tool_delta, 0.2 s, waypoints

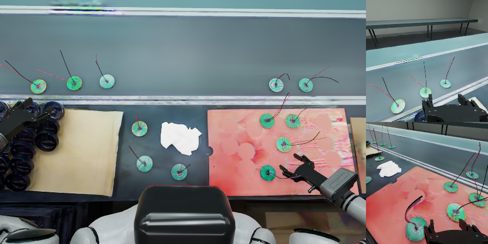R 408 805 26, -40 73 55, 80 -2 60, 64. L -419 670 188, 32 57 76, 92 -1 -38, 64. Camera 863, 3 98 21, 100 -3 0

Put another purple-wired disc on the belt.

R478440489511501491501
